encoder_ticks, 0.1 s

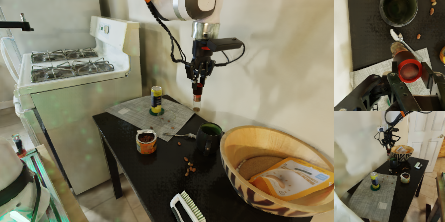R joints -23 16 16 -104 -7 120 -86, 622 -95 265, -1 -3 -100, -99 14 0, 38. Camera 108 -429 515, 61 59 -53, 71 -70 4
1792,2234,2229,868,1971,3408,1064,38

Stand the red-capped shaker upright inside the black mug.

1762,2225,2217,851,2001,3419,1026,0
